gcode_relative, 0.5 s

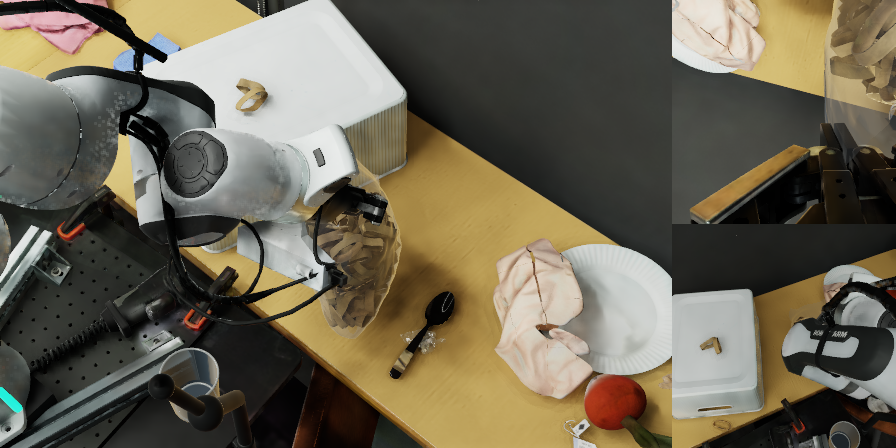R 463 -304 268, 65 -18 -74, -5 96 -28, 5. Camera -137 -742 1287, 44 37 -82, 64 -77 0

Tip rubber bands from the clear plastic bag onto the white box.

G91 G1 X-0.5 Y-0.3 Z-16.9 A0.0 B0.0 C0.0 S0.0
